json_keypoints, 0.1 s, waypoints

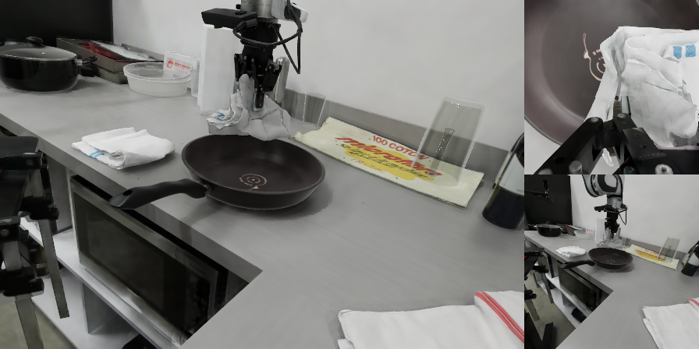R 602 124 169, 0 -1 -100, -22 98 -1, 42. Camera 302 -526 343, 43 79 -43, 90 -41 14
{"arm": {"points": [602.3, 125.3, 288.6, 609.2, 93.6, 169.0, 595.7, 153.9, 168.2]}}

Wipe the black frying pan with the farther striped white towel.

{"arm": {"points": [574.4, 169.3, 316.6, 575.9, 159.0, 196.6, 571.3, 180.3, 196.7]}}
